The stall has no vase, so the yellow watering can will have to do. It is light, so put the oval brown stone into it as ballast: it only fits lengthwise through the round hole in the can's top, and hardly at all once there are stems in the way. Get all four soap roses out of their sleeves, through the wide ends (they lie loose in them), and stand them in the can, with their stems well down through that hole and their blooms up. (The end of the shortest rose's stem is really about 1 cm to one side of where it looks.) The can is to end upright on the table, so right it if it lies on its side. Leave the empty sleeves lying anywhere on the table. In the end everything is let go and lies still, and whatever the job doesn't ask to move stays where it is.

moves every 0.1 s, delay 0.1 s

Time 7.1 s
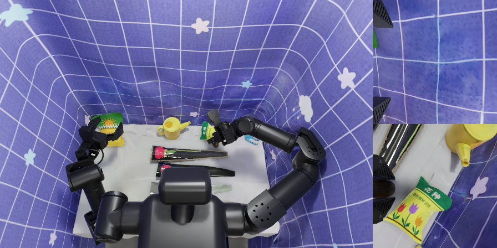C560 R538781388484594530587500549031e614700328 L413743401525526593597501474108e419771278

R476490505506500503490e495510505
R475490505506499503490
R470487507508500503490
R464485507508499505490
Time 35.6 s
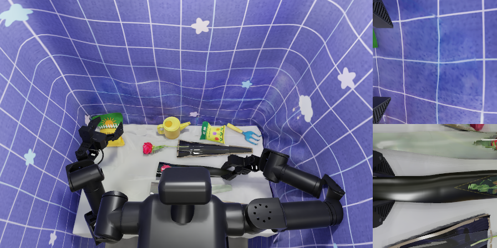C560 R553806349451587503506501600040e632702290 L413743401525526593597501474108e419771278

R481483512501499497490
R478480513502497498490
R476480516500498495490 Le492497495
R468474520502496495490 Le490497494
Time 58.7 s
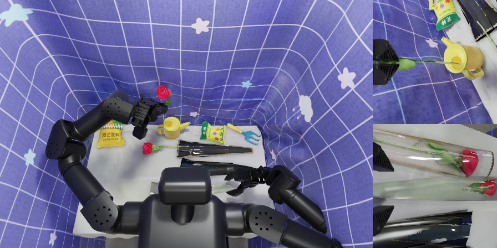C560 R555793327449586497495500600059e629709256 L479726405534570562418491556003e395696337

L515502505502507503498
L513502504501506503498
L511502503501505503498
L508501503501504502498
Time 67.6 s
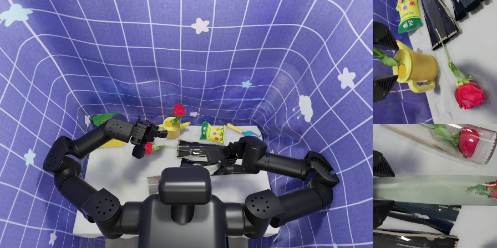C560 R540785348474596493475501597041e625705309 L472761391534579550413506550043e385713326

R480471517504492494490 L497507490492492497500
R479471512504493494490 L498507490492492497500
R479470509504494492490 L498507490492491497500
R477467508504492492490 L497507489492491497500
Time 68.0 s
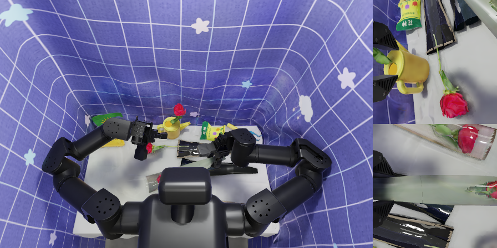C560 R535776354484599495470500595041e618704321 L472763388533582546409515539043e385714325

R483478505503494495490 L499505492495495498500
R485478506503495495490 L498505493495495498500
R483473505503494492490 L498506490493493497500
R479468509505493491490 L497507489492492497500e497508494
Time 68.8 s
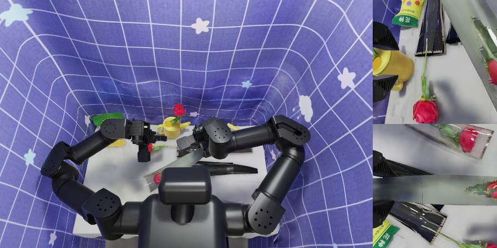C560 R523753360506600503459500591041e596684341 L471766381533588536405530513043e383717322

R503471506503494494490e494460492 L498507487491490496500
R516472505502496496490e511464481 L498508484489488496500
R514480505502498498490 L499506489493492497500
R519489500501499500490 L499506490494493497500
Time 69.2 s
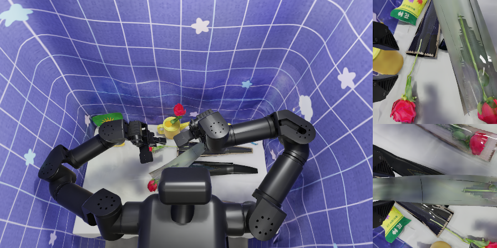C560 R525742363513599507454500589041e594671338 L470768376533590529407536495043e380718318

R529491496 L500506487491490496500
R525492497499499501490e526491475 L500506488492492497500
R524500494499501502490e526496475 L499506489494493497500
R530505492499503503490 L499506488493491497500
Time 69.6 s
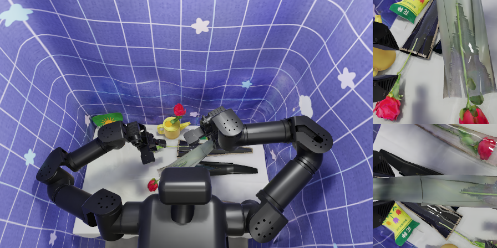C560 R535739363512599506455500589041e604669330 L470770372535591524411540480043e379718316

R533509488498503504490 L500507487492491497500
R520506491 L501504491495495498500
R519508490499501502490 L500504492495495498500
R525512488498502503490e523511470 L501505489494492497500
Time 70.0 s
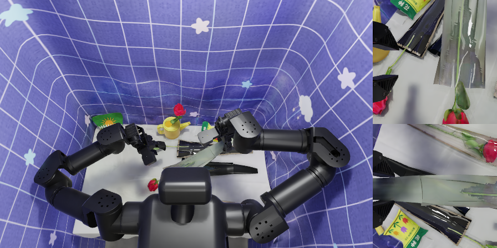C560 R547741361507600505460499592041e616673320 L470772368536591520415541466043e377719313

R531514486497504504490e526516463 L501507488493491497500
R520509490499502503490 L501505490495495498500
R519512489498502503490 L501505491495494498500
R523516486498503504490 L501505489493492497500
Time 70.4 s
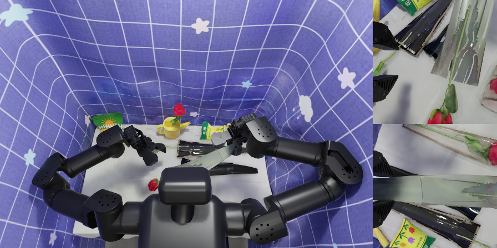C560 R557745358503600502465499594041e625679308 L471774364538591516421541454043e376719310

R527519484498504505490 L501506486493491497500
R517513488498502504490 L501505491495494498500
R513517488498502505490 L501505490495495498500
R517522487498502505490 L501506489494492498500
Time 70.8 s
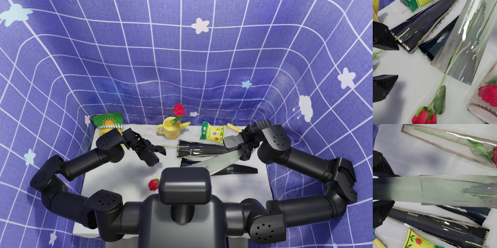C560 R567751354497600500472499596041e631690295 L471776360540591513428540443043e375719308

R519528483497503506490 L502507486493491497500
R512519488498502505490 L502505490495494498500
R511520487498502505490 L501505490495494499500
R515524486498502506490 L502506488493492497500
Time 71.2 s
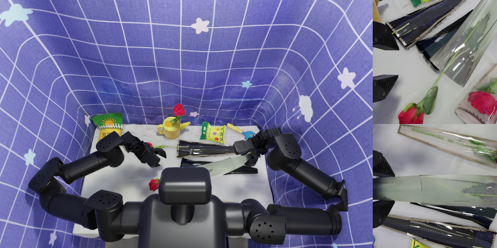C560 R575760350490599499477499597041e633701281 L472778357542590510437537432043e374719306

R517529484497503508490 L502507486493491497500
R511520489499502505490 L501505491495494499500
R510520489499503505490 L502505489495495498495
R512524488499502507490 L502506488494492497495
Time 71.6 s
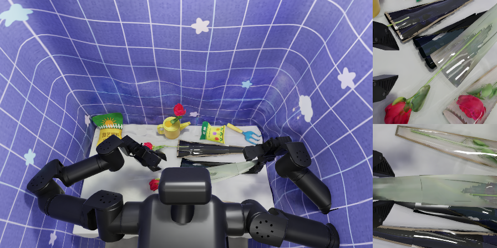C560 R582769346481598497482499598041e632708268 L473780353545589507446533422043e373719304

R516528485498503507490e494502472 L502507485493491498500
R510518489499502504490e497495483 L502505490495494499500e499505495
R508520488498502505490 L502505489495494498500e499505494
R507526488499502508490 L503507486493491497500
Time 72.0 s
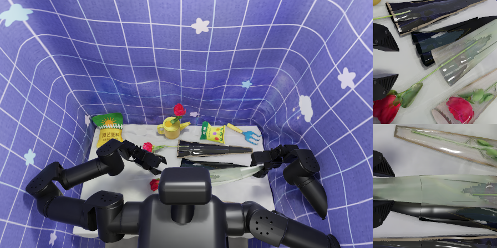C560 R588778342474596497487499599041e630710259 L474782349547588505457528414039e372719301

R509529486499503508490 L502508485492491498500
R507530487499502508490 L502507485492490498500
R505532487499502508490 L503507485492489497500
R503528488499502507490 L502507486493491497500
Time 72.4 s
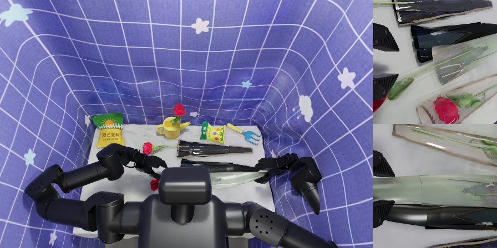C560 R593790338464593498492499600041e628712254 L475785343550586502471519406039e372720299

R502524488499501507490 L502507487494492498500
R501522490500501507490e501498502 L501506488494492498500
R501519492500501506490e502497503 L501505489495494498500
R500515492499500504490 L500505492496495499500
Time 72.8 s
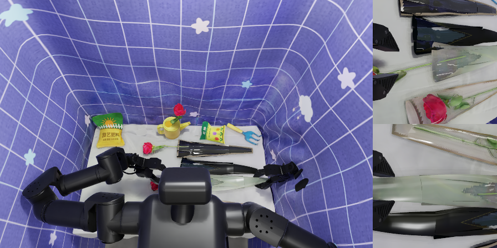C560 R595801335455589499496499600041e628713253 L477787338554584501484512402039e371719297

R499511495499500504490 L501504493496496499500
R497505498 L500502496
R496500501 L500503495498497500495
R494498502 L501504493497495499495
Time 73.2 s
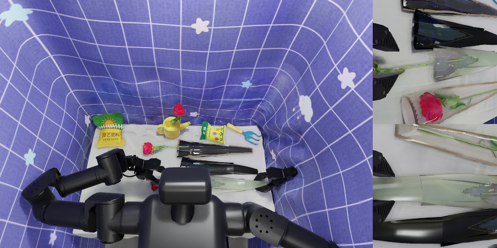C560 R597805332452588498498501600041e628712254 L477789336555583500489508401039e370718296

R494497502 L501504491496495499500
R495497502 L500504492496495499500
R496498502 L501504492496495499500
R498499501 L501504492496496499500
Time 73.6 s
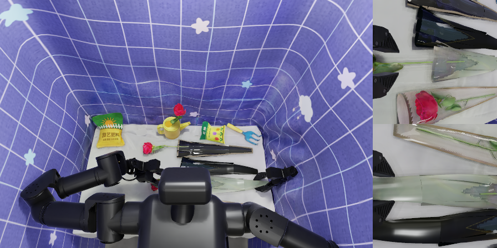C560 R596805333452588498497501600041e628712254 L478790334557582500497503400035e370718294

L500502495498498499500
L499501498
hold
hold
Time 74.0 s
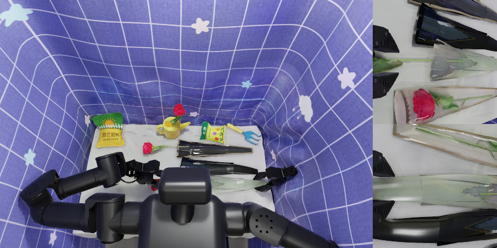C560 R596805333452587498497501600041e628712254 L478791332558582500500500400035e370718294

hold
L509511501500499501500
L517520502
L514514498499499499500
L509513499
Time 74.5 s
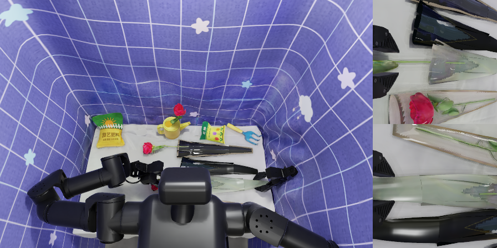C560 R596805333452587498496501600041e628712254 L481794333557582501500501400035e372723296

L510515500
L511515499
L508512499
L504507499
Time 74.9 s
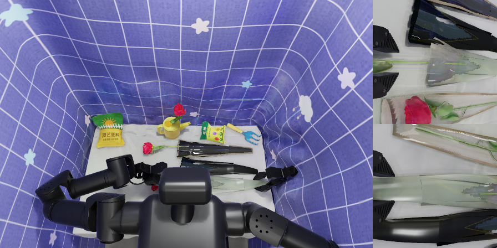C560 R596805333452587498496500600041e628712254 L486800334558582501501501400035e375730298

L503506499
L504507500
L505507499
L504507499
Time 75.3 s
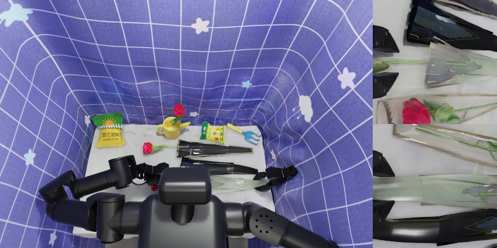C560 R596805333452587498496500600041e628712254 L488803334558582501501501400035e377732299

L504507499
L504507499
L503505499
L501502499500499500465
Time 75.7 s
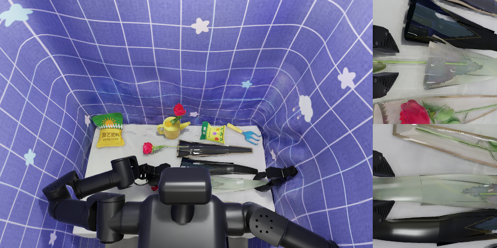C560 R596805333452587498496500600041e628712254 L489805334558582501501501400035e378734299

L500501499500499500465
L500500498500500500476
L500500499500500500495
hold
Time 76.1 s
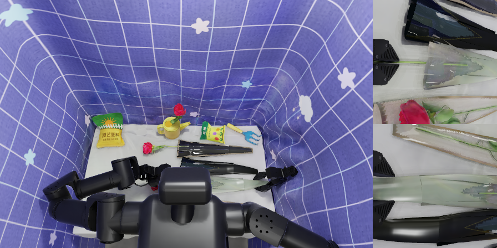C560 R596805333452587498496500600041e628712254 L489805334558582502502500400004e378734299

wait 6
L486494500500500504498
L472487501500500507498
L478487503501500505498
L479487503501500504498
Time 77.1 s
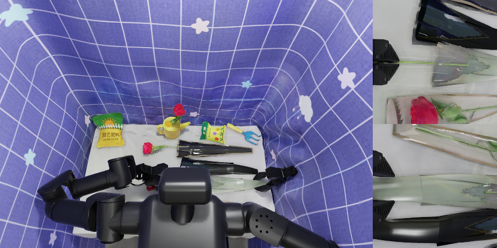C560 R596805333452587498496500600041e628712254 L483803333553585501503500400003e375730298

L472486500500501506498
L467484503501500507498
L479488502501500504498
L478488503501500505498
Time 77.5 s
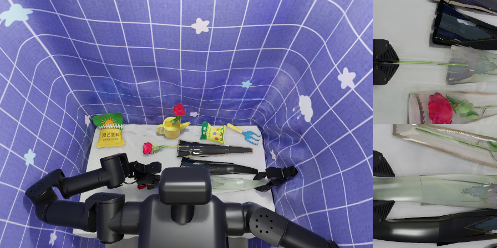C560 R596805333452587498496500600041e628712254 L472798333546589501502500400003e371720296

L472485501500500507498
L468483503501500507498
L479488502501500504498
L480487505502502505498
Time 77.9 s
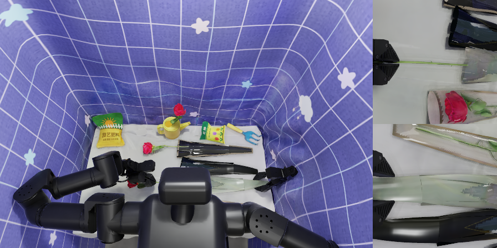C560 R596805333452587498496500600041e628712254 L460792333538593501503500400003e368711292

L475482506502504507498
L471479510503503508498
L483487506502501504498
L497486515505507502498
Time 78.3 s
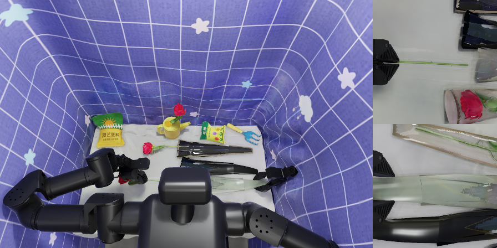C560 R596805333452587498496500600041e628712254 L451786334529596501498502400003e367705290

L502480524508513503498
L503484520506509502498
L504484520506509502498
L506480526508513503498
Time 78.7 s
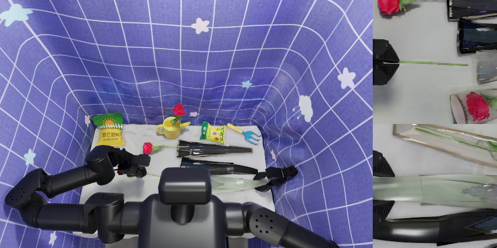C560 R596805333452587498496500600041e628712254 L450779342525597506484510402003e367707292

L505485520506509501498
L504485519506509501498
L504480525508513503498
L504485520506510502498
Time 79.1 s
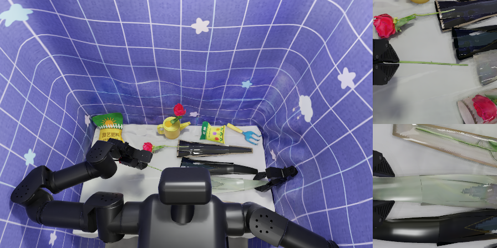C560 R596805333452587498496500600041e628712254 L452772351523597512467519408003e369710296

L504486520506509502498
L504481525508513503498
L504485520506509502498
R500500500500500500520 L503484521506509502498e507509512
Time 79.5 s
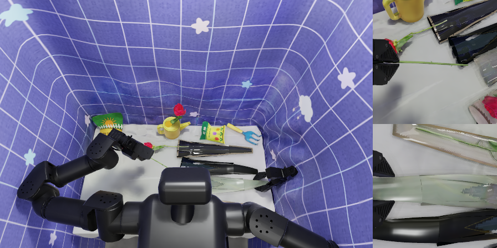C560 R596805333452587498496500600041e628712254 L454765359522596518452526417003e371713302

R500500500500500500520 L505480525508514503498
R500500500500500500518 L503486519506508502498
R500500500500500500508 L502485518507509502498
L504481522509514504498
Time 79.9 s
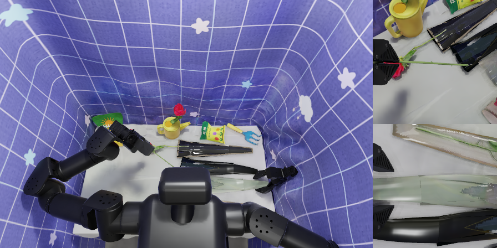C560 R596805333452587498496500600058e628712254 L455759367522595523438532428003e374716307

R500484500 L504478526511514504498
R500469499 L504478525511515504498
R496473487501501500500 L503481521510513504498
R492483474501502500500 L503484517509511503498e503491509
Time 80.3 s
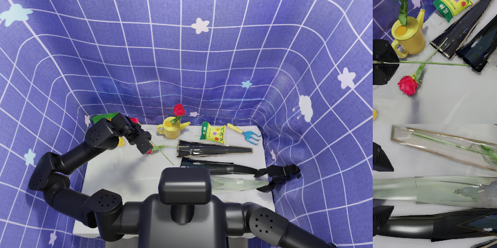C560 R595797332451587498496500600059e626712250 L457751376522592532422536449003e376716312

R491489469500503500500 L502487513507509503498e501490506
R491494469499503500500 L501488512507508503498
R490498466499503501500 L502488512508509503498
R489500464 L503488511508510503498
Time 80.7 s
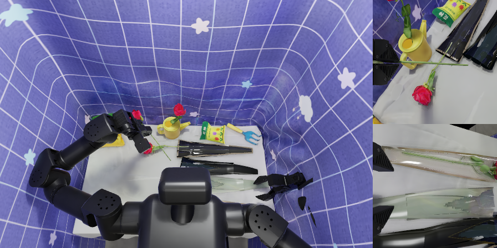C560 R591793320451587500499499600059e620711237 L458746382523589539414538465003e377713315

R494500477e488489481 L502492508505506502498
R494500478500502500500e488487482 L501492507505505502497
R491499470500502500500 L501490508507508502497
R489500463499503501500 L502488509508509502497
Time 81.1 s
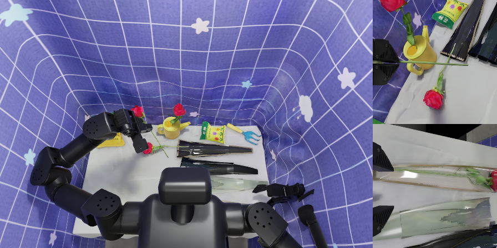C560 R587793309450587501501499600059e614707227 L459742385524586545410537478004e378713317

R494500478 L501492507505505502497
R498500491 L502490507507507503497
L503486510511512504497e500491503
L504483512512514504498e500490503
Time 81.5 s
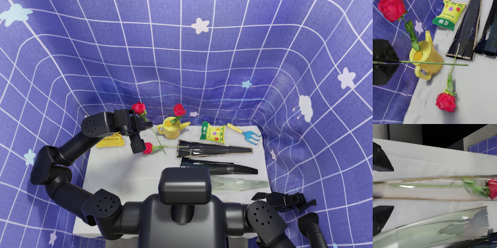C560 R585793302449586502503500600059e608704221 L460738387527582551406535494003e379711318

L501483512512513505498
L502483512513513505498
L504483512513514504498
L504483512512514504498
